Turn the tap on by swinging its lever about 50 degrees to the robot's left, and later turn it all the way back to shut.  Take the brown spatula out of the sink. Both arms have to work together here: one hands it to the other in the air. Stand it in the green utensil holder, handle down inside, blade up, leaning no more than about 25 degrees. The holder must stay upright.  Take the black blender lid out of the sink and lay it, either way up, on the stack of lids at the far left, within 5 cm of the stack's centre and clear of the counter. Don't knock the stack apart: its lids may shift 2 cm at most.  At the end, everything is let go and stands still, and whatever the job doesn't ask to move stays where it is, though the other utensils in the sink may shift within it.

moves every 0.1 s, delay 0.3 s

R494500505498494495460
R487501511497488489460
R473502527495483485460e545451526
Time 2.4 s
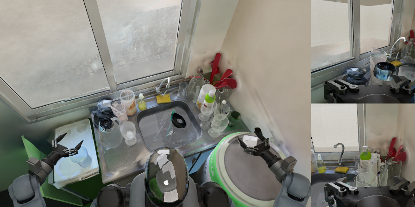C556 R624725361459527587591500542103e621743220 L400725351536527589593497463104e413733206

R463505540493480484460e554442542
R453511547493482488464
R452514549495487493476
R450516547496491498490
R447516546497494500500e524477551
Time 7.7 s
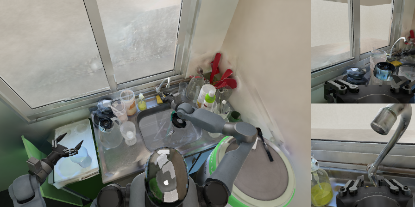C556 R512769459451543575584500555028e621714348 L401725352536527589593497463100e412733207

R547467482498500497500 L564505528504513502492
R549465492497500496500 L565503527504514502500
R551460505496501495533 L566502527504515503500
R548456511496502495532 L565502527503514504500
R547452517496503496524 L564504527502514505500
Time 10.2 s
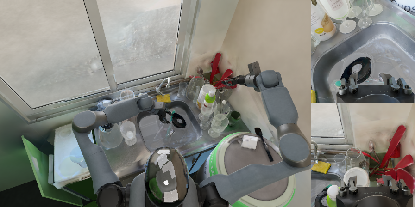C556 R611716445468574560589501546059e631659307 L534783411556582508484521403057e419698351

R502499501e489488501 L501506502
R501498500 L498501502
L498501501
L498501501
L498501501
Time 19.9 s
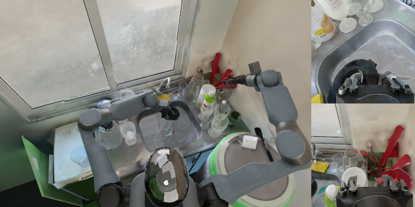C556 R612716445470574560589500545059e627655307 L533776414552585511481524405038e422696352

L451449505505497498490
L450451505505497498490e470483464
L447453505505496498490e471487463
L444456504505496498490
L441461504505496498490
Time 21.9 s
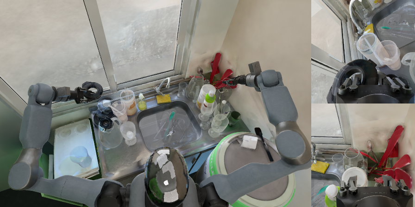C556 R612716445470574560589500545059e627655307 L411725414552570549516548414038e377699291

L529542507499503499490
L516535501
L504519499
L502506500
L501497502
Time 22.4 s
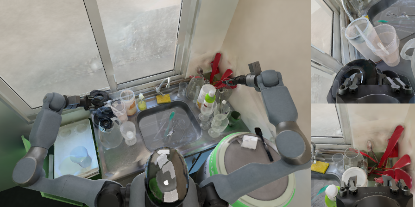C556 R612716445470574560589500545059e627655307 L416750419555570546516545412038e376703293

L500497502
L500497502
L500497502
L500497502
L500498501
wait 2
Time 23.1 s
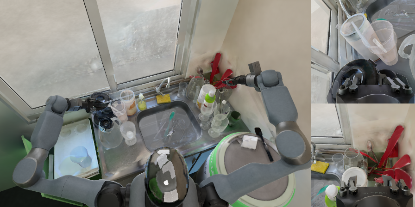C556 R612716445470574560589500545059e627655307 L417754419555570546516545412038e376704292

hold
L504507499499499500490
L507515498498498500490
L510521496496498500490
L510523495496498500490
L507518497497499500490
L504515497
L501512498
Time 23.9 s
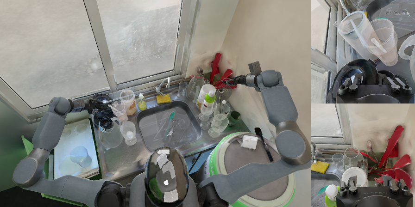C556 R612716445470574560589500545059e627655307 L420758419554571546519544412038e376704292

L501512498
L501509498499500501517
L500506498499500501517
L500503499500500500516
L500502499500500500506
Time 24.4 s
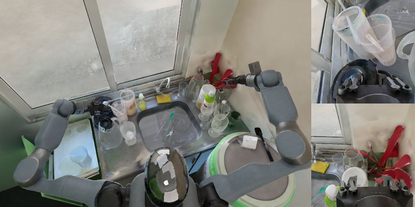C556 R612716445470574560589500545059e627655307 L421764418553571546519542411038e376705292

L500503498
L500503498
L499503499
L499503499
L500502499
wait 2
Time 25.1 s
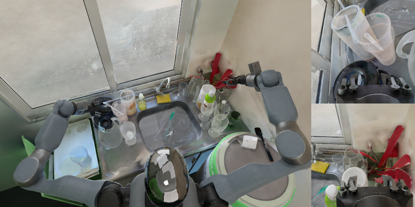C556 R612716445470574560589500545059e627655307 L421764418553571546519542411053e376705292

hold
L492489493
L484479486499499500500
L477458485
L476445485500500499500
L487435488499501499500
L500432490498500499500
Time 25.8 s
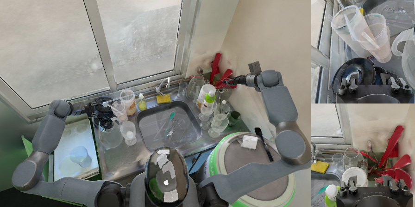C556 R612716445470574560589500545059e627655307 L417760413553573544519540410053e376705289

L527438493497501499500
L543448495496502499500
L559473498494503501477
L566489501494502501477
L569507500493502502483
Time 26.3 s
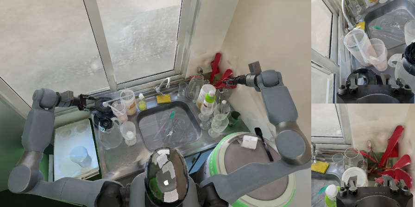C556 R612716445470574560589500545059e627655307 L418732407554575539520534408053e376701289

L567516499493502502495
L566523496493502502500
L563527493493501503500e514480524
L562530490493501504500e516478524
L560530487494501505500
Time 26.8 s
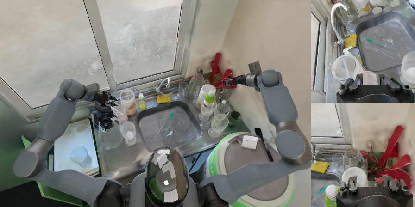C556 R612716445470574560589500545059e627655307 L450731408553580529518523404032e381692301

L558533484494500505500
L556536482493500505500
L553539478493500505500e526479529
L550541477494499505500e534465526
L542545474494499507500
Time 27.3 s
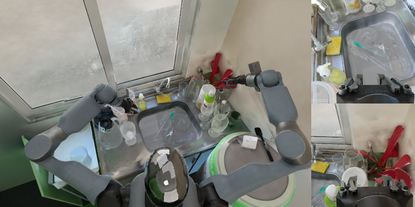C556 R612716445470574560589500545059e627655307 L480747403547586519518512402031e389684315

L539547473495499508500
L537550472495499508500e546475529
L534552470495499508500e550481531
L531549475496498508500
L529550476496498508500
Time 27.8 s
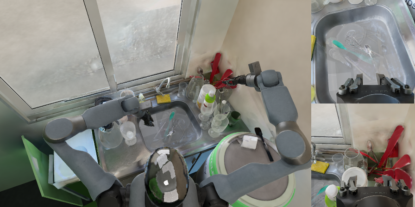C556 R612716445470574560589500545059e627655307 L504769392538592511520503402031e406672330

L523541483497499505500e543501525
L517532490498499503500e539497517
L506516500
L502504501
L501499502
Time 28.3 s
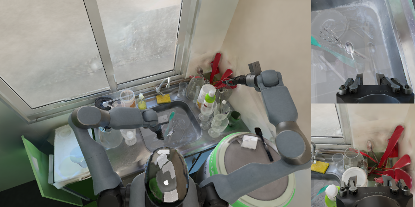C556 R612716445470574560589500545059e627655307 L518793381527596506524499403031e428669344

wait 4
L504512502
L507525502
L508535499e527508514
L508536500e530508514
L506532502
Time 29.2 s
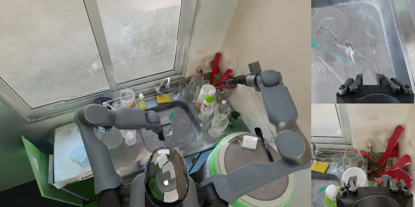C556 R612716445470574560589500545059e627655307 L520798381527596506524500403031e434670347

L506530502
L505523500
L503517500
L503513501
L503513501
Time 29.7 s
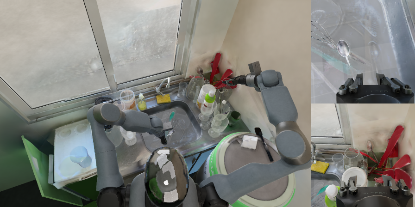C556 R612716445470574560589500545059e627655307 L524814382526596506524499403031e444677354

L502512500
L501510500
L501508500
L501507501
L501505500500500501469
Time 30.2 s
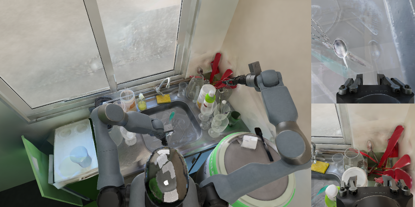C556 R612716445470574560589500545059e627655307 L526820382526596506525499403031e446681356

L500502500500500501469
L500501499500500500478
L500501499500501500478
L499501499500501500478
hold
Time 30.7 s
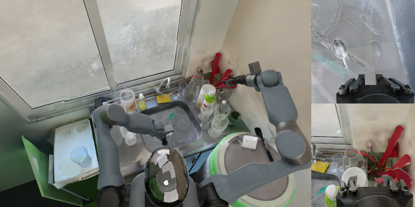C556 R612716445470574560589500545059e627655307 L526822382526596506525499403024e447683357

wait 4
L500492497
L501484496499499500490
Re487488503 L505478495
Re483485504 L509477495
R502500499 L508473494
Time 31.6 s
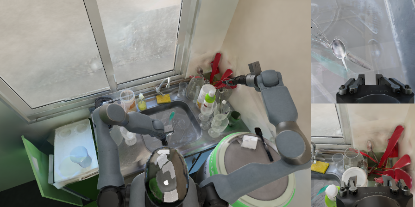C556 R612716445470574560589500545059e626655307 L526821381525597505524499403024e447682357

L506468496
Re485488504 L503454507505505499490
Re480485505 L500443515508509498490
L499436522514517498490
L499436523517524499490e491456465
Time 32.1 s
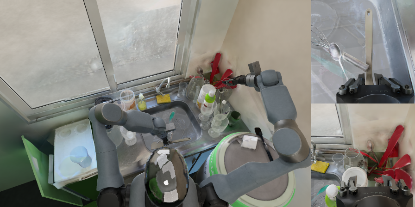C556 R612716445469574560589500545059e623652308 L527808379525597505523499403024e445673352

L502442519518527501490e496460466
Re482489506 L500448520519527503490
Re481488507 L501454517518526503490
L501455518519526503490
L502458517519526504490e484490481
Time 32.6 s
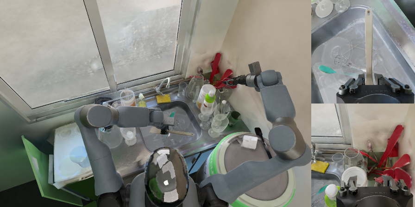C556 R612716445469574560589500545059e619648309 L527779388530593519485524404024e440655338

L503459517519526504490e482494484
Re486492506 L508460517519526503490
Re484492506 L508461518521525504490
R492494491503496502492 L507463519522524505490
R481487482507491505492 L508464518522523505490e489497490
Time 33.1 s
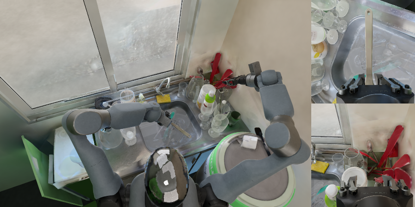C556 R612716445469574560589500545059e616646309 L528759396536587534442549435024e434647327

R471477470509488508494 L510466519523522505490e489500494
R463472462510486509500 L514467518523522505490
R459468459510486509500 L516470516524522505490
R457469458509487510500e521510456 L516470519525520505490
R455470459508487510500e521514460 L518474517525519505490
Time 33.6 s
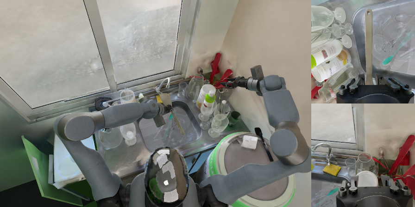C556 R603709437456565562582501557052e618645301 L531742406545575549418556489024e431645321

R453470460508487510500 L520475517527518505490e499504506
R449475468508488508500 L521477517528517504490e500507511
R448481475507489507500 L525479515527516502490
R456494490504493505500e508508500 L525481514527515502490
R466501502502496504500e505506509 L524483514526514502490
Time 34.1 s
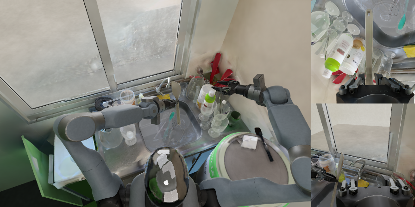C556 R581694417433547558567503574052e628650282 L539729415558554562418539543024e432644321

R483505503500498502500 L519486512521510502490e507510517
R495503501 L515489510516507501490e501512516
L510491505508504499490
L504494502
L503495500
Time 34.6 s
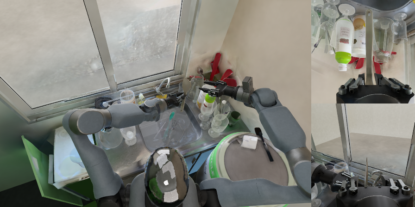C556 R564691414425540553559502581052e631653282 L550722421571529564431509572024e436647328

L503495500
L503495500
L503495500
L502496499
L501498500
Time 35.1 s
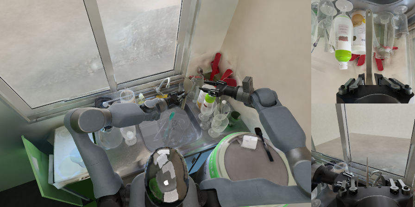C556 R564691414425540554559502581052e630652282 L551721423572526564432506573024e436649330

hold
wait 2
R491505507
R481510515500500501500
R474514518
R474516518
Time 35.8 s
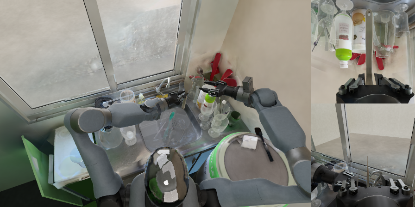C556 R564691414425539554559502581052e630652283 L551720423572526564433506574024e436649330

R475514517
R477513516e498502521
R483509512e500503516
R488507509
R494503505501501501460
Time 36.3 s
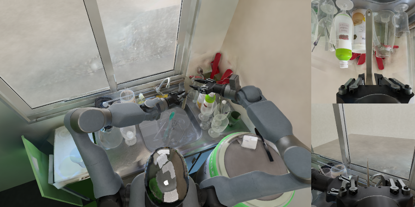C556 R552697423425539554559503581052e627650293 L551720423572526564433506574024e436649330

R497500502500501500460
R499500499500500500460
R500499500500500500477
R500499500500500500491
hold
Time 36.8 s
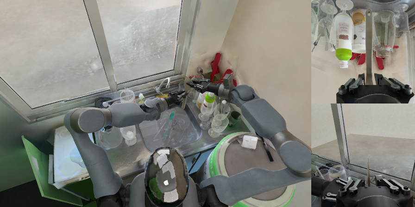C556 R548700426425539554560503580016e626651298 L552720423572526564433506574024e436649330

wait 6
L500500500500500500524
L500500500500500500524
L500500500500500500521
L500500500500500500507
hold
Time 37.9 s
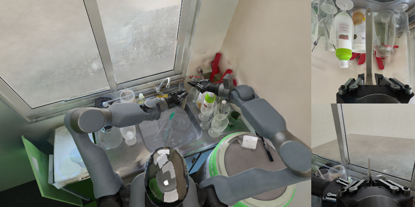C556 R548700426425539554560503580005e626651298 L552720423572526564433506574033e436649330

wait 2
R512498510 L489496490
R524496521501500501496 L478492480
R536485531501503501496 L465497477499496500500
R539474534501505501496 L459505477499494501500
R537462534501507501496e500504511 L460522490498489502500e481502489
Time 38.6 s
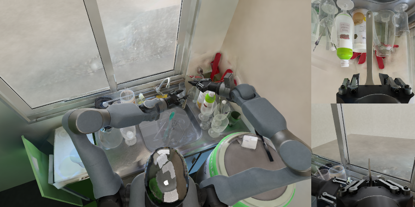C556 R550699428425538554559503581005e626651299 L549718420572525564433506574046e434648328

R536461532501507501496e499503511 L464535504498484503500e494507505
R536459530501508501496 L471544511497482503481
R538462531501509501496 L476545514497482503481
R539464531501509500496 L478546519496481503486
R544471532501510500496 L478546521495480503500e516525537
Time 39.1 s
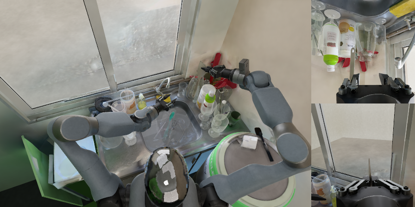C556 R568685444430537561567504574005e625653306 L530725417558527577419504559044e426648322

R546478533501510499496e496507521 L481543524496480503500e513533541
R547485534501510499496e497511524 L483543526496480502500
R547499534502510499496 L487540529496482502500
R547511532502509499496 L488537533496483501500e518538533
R528524520501505499496 L491527533498488501500e504541529
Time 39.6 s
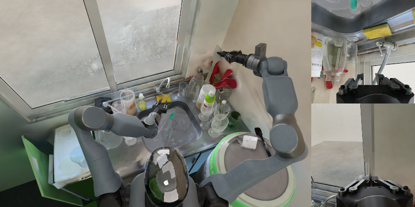C556 R589671460441536572578503562005e622653314 L519747428526535590404502527028e437657338

R511531509 L495523530498492500500
R500522502 L497511518499496500500
R499512500 L499504506e499509504
R498501500 Le496505502
L498502500
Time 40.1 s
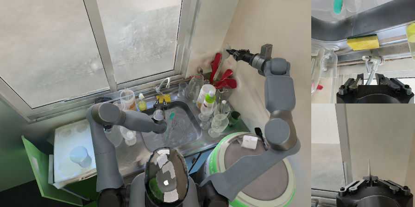C556 R605678470449535579584500554005e622659321 L515762442506539592400501506028e444671351

L498502500
L498501500
hold
hold
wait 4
R500513500
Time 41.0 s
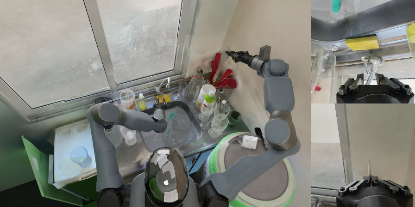C556 R604680470449535579584501554005e623659321 L514762443505540592400501505028e444673352

R500527500
R501537500
R501539500498500499496
R500536499
R501534499
R501535499e512514499
R501536499e512515499
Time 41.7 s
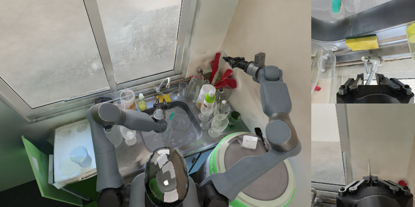C556 R604692471449536578584500554005e625662321 L514762443505540592400501505028e444673352

R499533498
R499533498501500500496
R499530495
R499529492501500500496
R497525491503500499496
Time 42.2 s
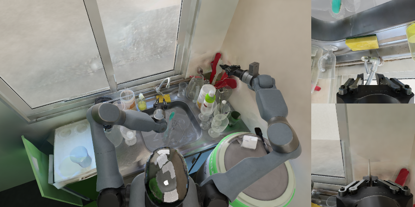C556 R604708471450536579584499554005e630667320 L514762443505540592400501505028e444673352

R496525490504500499496
R496525489503500499496
R496524489503500499496
R496520491e511513493
R497519493502500500496e510513495
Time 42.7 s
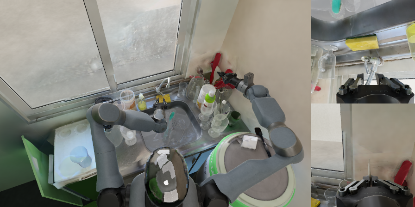C556 R603720467450532581584494554005e634671318 L514762443505540592400501505028e444673352

R499514496
R499512498
R501507499500500500537
R501504499500500500537
R501502500499500500531
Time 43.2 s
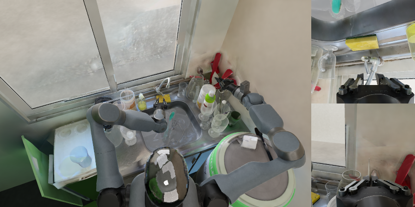C556 R601728464451529582584491554005e637675316 L514762443505540592400501505028e444673352

R502502500499500500512
hold
hold
hold
hold
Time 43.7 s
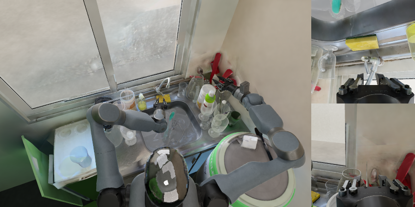C556 R601729464451530582584491554041e638675315 L514762443505540592400501505028e444673352

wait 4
R505495491 L501505511
R510490483 L502509522
R512486479 L502510530e494529512
R510486479 L501510531e491534512
R510481477 L500511529
R512477476 L504508527
R513470475e513511466 L510503521
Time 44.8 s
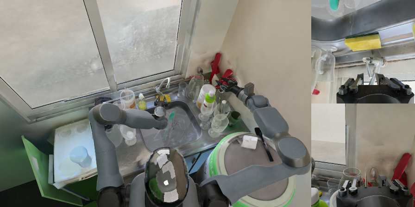C556 R606726458451530582584491554041e641676308 L516765451506540592400500506028e443679355

R513466474e513514465 L513500515e504521507
R512465476 L516499513e503522507
R511467478 L515501512
R506481487 L516500510
R501493496 L515499508
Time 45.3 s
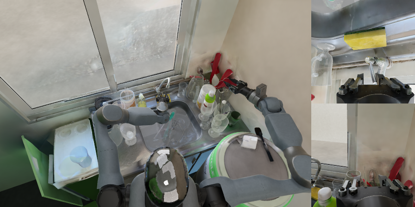C556 R613713446451531582584492554041e646679293 L519768461505540592400500505028e445689359

R499502499 L513500506e503516504
R500502499 L512500505e500518504
R500502499 L508501502
L505501500
L504500499
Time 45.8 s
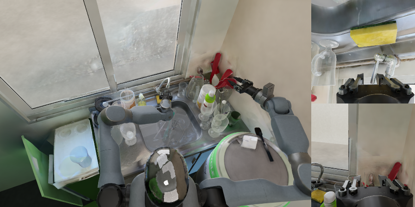C556 R615706442451530582584491554041e648681288 L524768466504540592400500505028e448695361

L504500499
L504500499
L503500499
L503500499
L502501499
L502501499
L502501499
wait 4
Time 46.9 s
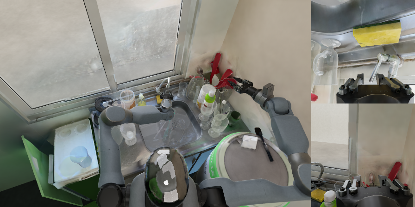C556 R615707441451530582584491554041e648681287 L525768467505540592400501505028e447697361

L497499494
L494498488
L494492477
L494487469e481495495
L494483465e480495495
L492485465
L493484466
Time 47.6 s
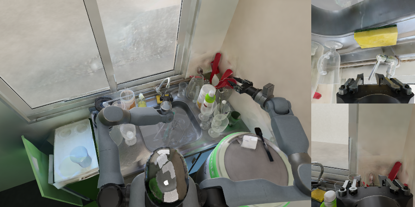C556 R615707441451530582584491554041e648681287 L525766460506540592400501506028e445695360

L493482468
L494489482
L494495496
L492499504
L491498504
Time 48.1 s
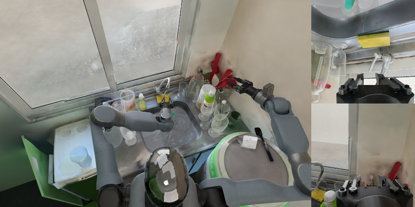C556 R615707441451530582584491554041e648681287 L525759443507540591400501507028e438691357

L492498504
L492498504
L494499503
L495500502
L497500501
hold
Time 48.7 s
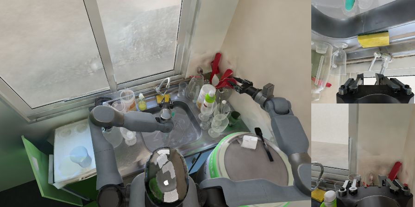C556 R615707441451530582584491554041e648681287 L524759442506540592400501506028e437690357

hold
hold
hold
hold
hold
